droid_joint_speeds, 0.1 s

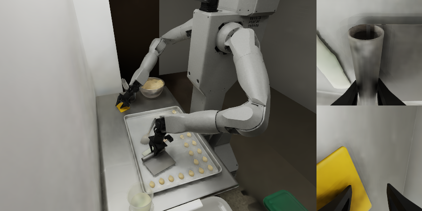R joints -45 -53 85 88 2 -37 7, 620 -294 29, 67 -4 -74, 74 -5 67, 45. L joints 47 58 -87 -102 -57 -12 56, 491 265 36, 26 7 -96, -28 96 -1, 24. Camera 693 948 883, -26 -78 -58, -95 31 0

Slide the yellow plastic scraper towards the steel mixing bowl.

[0.00, 0.00, 0.00, 0.00, 0.00, 0.00, 0.00, 0.50, -0.03, -0.01, -0.01, 0.03, -0.03, 0.02, -0.06, 1.00]
